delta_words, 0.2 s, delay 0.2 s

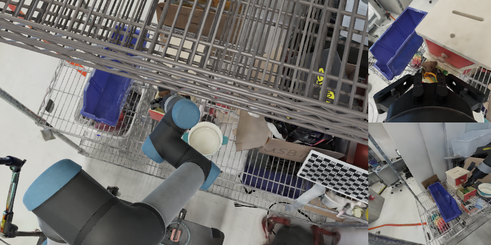R -60 1208 420, -24 86 45, 96 15 22, 34. Camera 1362, 0 96 27, 100 0 0

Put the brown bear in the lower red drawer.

R left 4 down 1 away 1 tipaway 1 ccw 1 close 34
